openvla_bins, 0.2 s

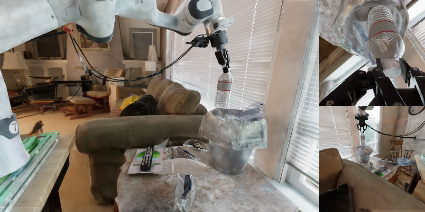R 308 -165 711, 29 95 9, 59 -25 77, 32. Camera 483, 2 -97 -25

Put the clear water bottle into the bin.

128 145 132 128 128 128 0
